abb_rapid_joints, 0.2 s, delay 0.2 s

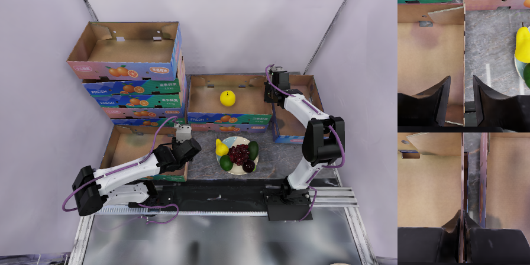R joints 6 100 74 -17 8 6, 465 -271 152, 74 -4 -67, -6 -100 0, 3. L joints -60 60 40 -38 -38 -44, 191 143 131, 73 -6 -68, -9 -100 -1, 36. Camera -180 47 955, 49 3 -87, -1 -100 -5
T_ROB_R: MoveAbsJ [5.8,99.7,73.7,-16.7,7.7,6.0], vmax, fine, tool0;
T_ROB_R: g_MoveTo 3.5;
T_ROB_L: MoveAbsJ [-60.0,60.3,39.9,-38.0,-37.8,-43.6], vmax, fine, tool0;
T_ROB_L: g_MoveTo 36.4;

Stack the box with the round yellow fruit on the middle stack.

T_ROB_R: MoveAbsJ [5.8,99.5,73.7,-16.3,7.7,5.7], vmax, fine, tool0;
T_ROB_R: g_MoveTo 0.0;
T_ROB_L: g_MoveTo 36.1;
